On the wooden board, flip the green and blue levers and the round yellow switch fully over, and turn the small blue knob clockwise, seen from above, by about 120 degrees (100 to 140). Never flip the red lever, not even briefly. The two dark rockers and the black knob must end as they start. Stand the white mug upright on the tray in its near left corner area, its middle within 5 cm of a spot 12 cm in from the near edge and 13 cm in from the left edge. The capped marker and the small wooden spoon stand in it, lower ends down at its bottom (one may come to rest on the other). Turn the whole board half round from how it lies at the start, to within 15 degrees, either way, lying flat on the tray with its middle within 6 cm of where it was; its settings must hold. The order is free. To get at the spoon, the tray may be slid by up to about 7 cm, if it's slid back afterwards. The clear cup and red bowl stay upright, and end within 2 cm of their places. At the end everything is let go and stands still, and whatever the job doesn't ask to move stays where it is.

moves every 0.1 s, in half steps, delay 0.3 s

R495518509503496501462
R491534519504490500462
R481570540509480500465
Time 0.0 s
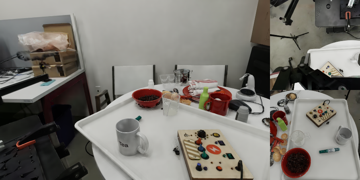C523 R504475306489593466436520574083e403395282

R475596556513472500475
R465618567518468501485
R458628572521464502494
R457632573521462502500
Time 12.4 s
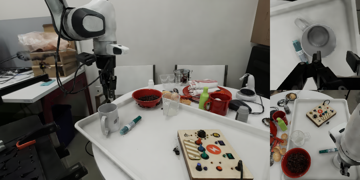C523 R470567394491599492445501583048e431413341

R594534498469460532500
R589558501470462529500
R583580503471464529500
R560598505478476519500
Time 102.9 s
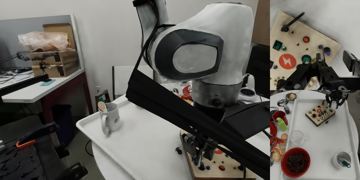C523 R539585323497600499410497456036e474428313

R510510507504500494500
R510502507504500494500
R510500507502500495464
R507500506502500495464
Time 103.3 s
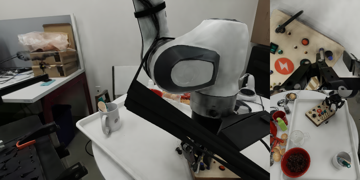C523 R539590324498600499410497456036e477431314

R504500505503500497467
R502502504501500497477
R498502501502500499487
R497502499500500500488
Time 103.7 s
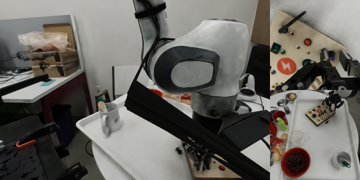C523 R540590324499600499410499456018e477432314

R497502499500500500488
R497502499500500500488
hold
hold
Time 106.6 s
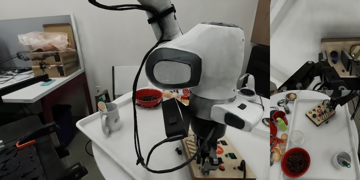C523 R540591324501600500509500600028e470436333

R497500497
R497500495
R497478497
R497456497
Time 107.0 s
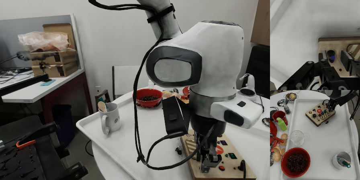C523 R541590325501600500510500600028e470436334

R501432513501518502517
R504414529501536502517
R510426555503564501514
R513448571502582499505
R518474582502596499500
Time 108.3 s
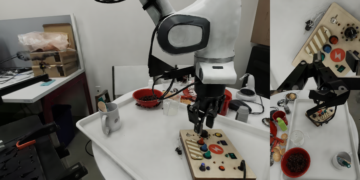C523 R549577346500600500589501546046e459436346

R526554537502550499500
R519548518502528499500
R514534507502516499500
R511518506503508501500
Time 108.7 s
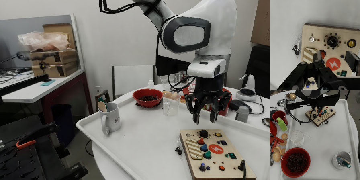C523 R553578356500600499600500503046e458444352

R510506507504504500500
R508502507
R508502507
R505502506
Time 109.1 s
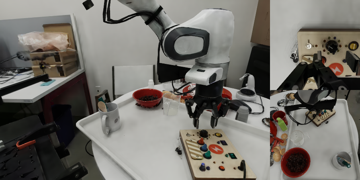C523 R554583356500600497600500495046e459449353

R502504504
R499504503
R497506503
R497504503
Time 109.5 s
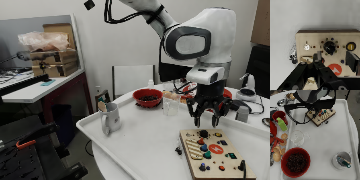C523 R555583357500600499600499494046e459449353

hold
hold
hold
hold
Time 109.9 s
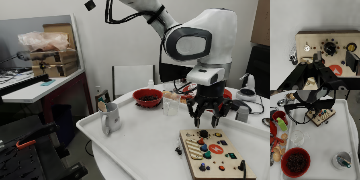C523 R555584357500600500600500493046e460449353

hold
hold
hold
hold
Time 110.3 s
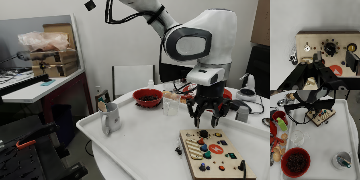C523 R555584357500600500600500494046e460449353

hold
R500508500
R500518500
R500528500
R504536498
R505540497
R507542497498498496500
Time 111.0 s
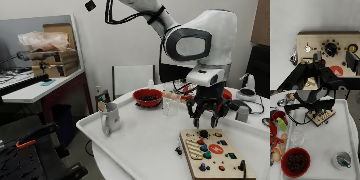C523 R554584358499600500600501494046e460450353

R507530497
R508520498
R508510498
R509504500
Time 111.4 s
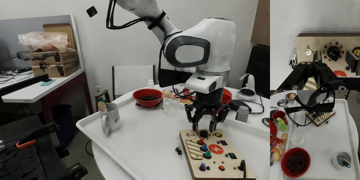C523 R554590357499600501600501494046e461453353

R508502498499500498460
R505502497499500498460
R505504497497500499460
R503504497497500499468
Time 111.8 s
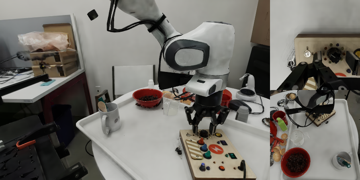C523 R554591358499600500600501495044e462454353

R502504499497500499475
R502504499497500499475
R502504499497500499475
R502504499
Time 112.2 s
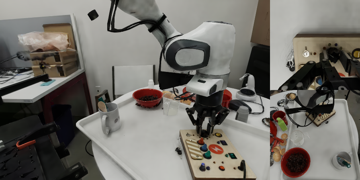C523 R555591357500600500600500495025e462454353

R502504499
R502504499
R502504499
R502504499
R502504499
R502504499
R502504499
R502504499
R502504499
R502504499
R502504499
R499494498
R497482499
R489482501497490499490
R480482500497482499490
R467482500497466499490
R454484497497454499490
R444484493498446501490
R433484489499444503490
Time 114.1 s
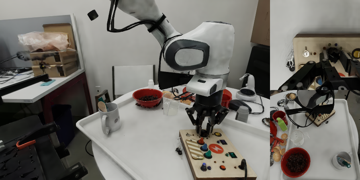C523 R555591358500600500600500499025e461454353

R429484484500442504490
R427484481498440505490
R430484477498440505490
R434484476498440505490
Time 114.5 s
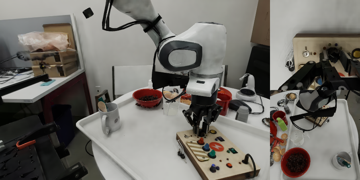C523 R552591359502600500597498524025e460452354

R435484475499440507490
R439484473501438506490
R442484470501438506490e508438459
R443484467501438506490
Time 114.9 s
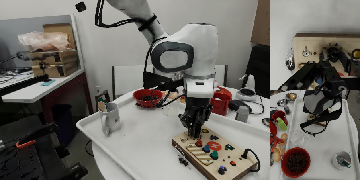C523 R547591357503600499586498551025e459447353

R445484466501440506490
R446484463499440507490
R447484463499438507490
R450484464499438507490
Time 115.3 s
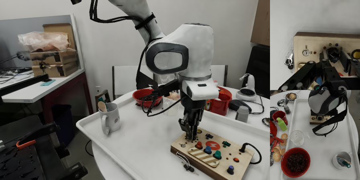C523 R543591354503600499568498574025e460443349

R452484463501438506490
R456484461500438504490
R457484460500438504490
R461484459500438504490
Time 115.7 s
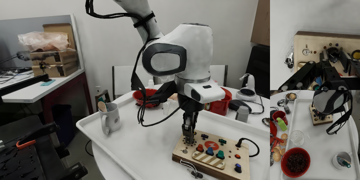C523 R540590350502600499543500590025e462440346

R463484458498438505490
R466484456498438505490
R469484457500438504490
R472484458500438504490
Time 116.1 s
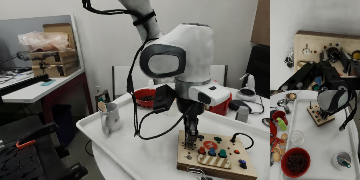C523 R538590345502600500512500599025e465437340

R474484459500438504490
R477484460499438503490
R480484461499438503490
R482484462499438503490
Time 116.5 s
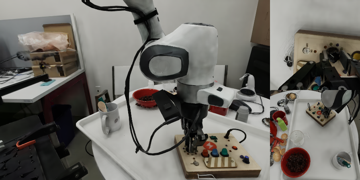C523 R538590340502600500482500598025e468436335

R485484463499438503490
R488484464499438503490
R489484467499438503490
R492484468499438503490
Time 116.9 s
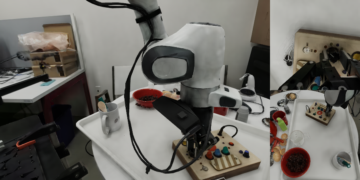C523 R539590336502600500458501591025e471435331

R496484471499438503490
R499484474499438503490
R502484477499438503490
R508484479499438503490e511484453
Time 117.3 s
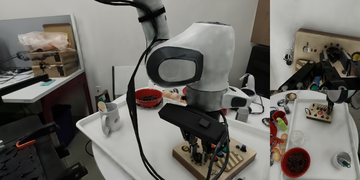C523 R541590332501600500433501575025e474434326

R512484483499438503490e511486453
R515484484499438503490
R516484488501438502490
R517486490499438503490
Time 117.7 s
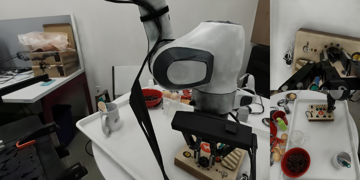C523 R544590329501600499414501552024e476434321

R519486493500438504490
R518488496498444505490
R510490498498454505490
R508492498498462505490
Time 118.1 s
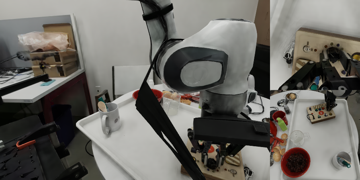C523 R548590327502600500403502524024e478435315

R504492500498466505490
R497496499498474505490
R493500499498482505490
R488504497498490505490
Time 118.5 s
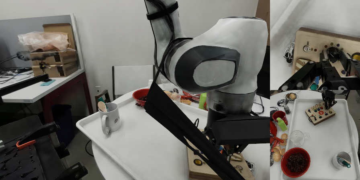C523 R552589326502600500400502501024e480436312

R486506498498492505490
R486504498498494505490
R486502498498494505490
R486500498498494505490
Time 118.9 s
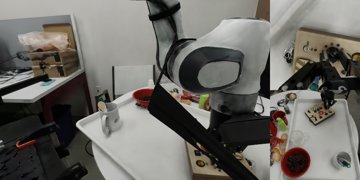C523 R553590327503600501400503497024e481436312

R486500498498494505490
R486500498498494505490
R486500498498494505490
R486500498498496505490
R486500498498496505490
R486500498
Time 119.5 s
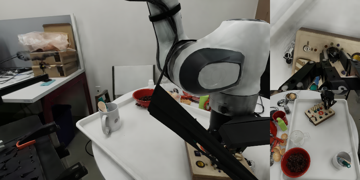C523 R553590326502600501400502496024e481437311

R487500500
R487500500
R488500499
R488500499
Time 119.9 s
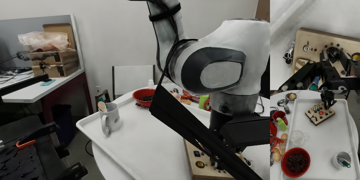C523 R552590326501600500400501494024e481437311

R490500498
R490500498
R491500500500502500520
R493500499500502500520
R493500499500502500520
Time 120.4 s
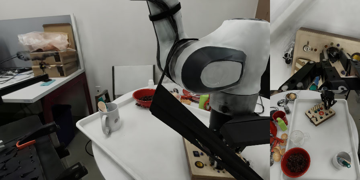C523 R552590326500600500400500493024e481437311

R500498500499502498512
R509494500
R513492500
R513492500
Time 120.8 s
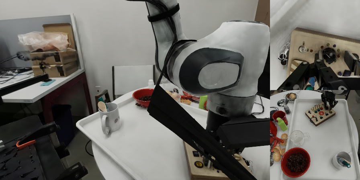C523 R549591326498600500400498493044e481437311

R513492500
R511494499
R509498500
R506500499
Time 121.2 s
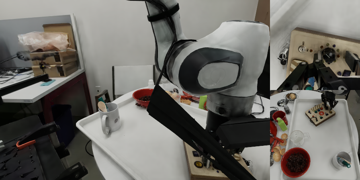C523 R550591326499600500400499493044e481436311

hold
R501484502
R501466502
R502432519500500500539
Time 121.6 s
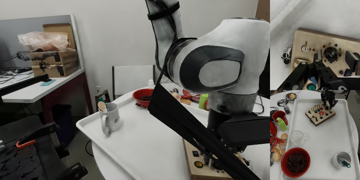C523 R551590326500600500400500494044e480436311

R500406533501500502539
R496392563500500504536
R495390588500498504526
R493398600498498505518
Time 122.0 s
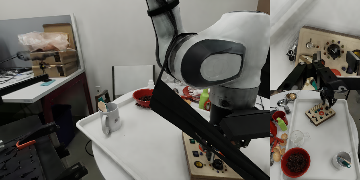C523 R553586328502600500400502494052e479434312

R495408604498498505508
R498428582498500505500
R504446560
R504470527495500504500
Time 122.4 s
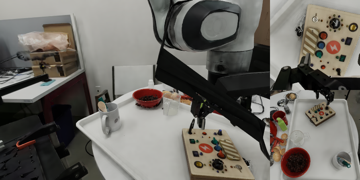C523 R554568344502600501400502494083e472425315

R503488503495500504500
R503498492495498504500
R502502490496498506500
R500502491496498506500
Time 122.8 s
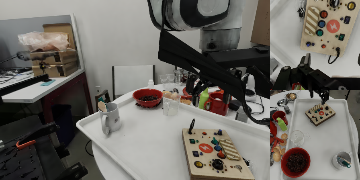C523 R554562352502600502400502494083e468423318

R500502496498498505500
R503502497
R504502498
R504504498
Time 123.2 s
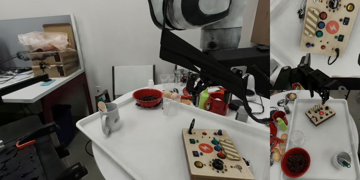C523 R554561351501600501400501494083e468422318

R504506500
R503506501
R500504504
R500502504
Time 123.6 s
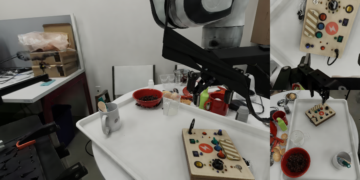C523 R554561351500600500400500494083e468423318

hold
hold
hold
hold
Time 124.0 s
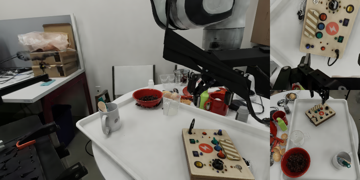C523 R554562351500600500400500494083e469423318

hold
hold
hold
hold
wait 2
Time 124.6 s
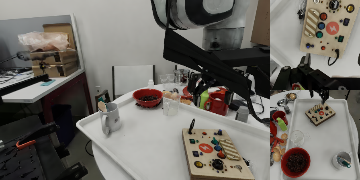C523 R555562351500600500400500494083e469423318

hold
hold
hold
hold
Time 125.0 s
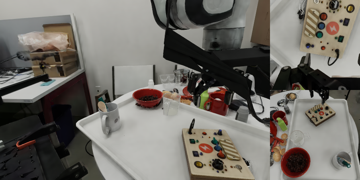C523 R555562351500600500400500494083e469423318

hold
hold
hold
hold
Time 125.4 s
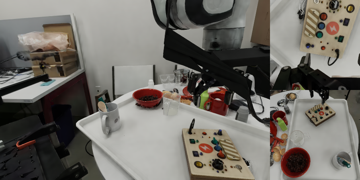C523 R555562351500600500400500494083e469423318

done
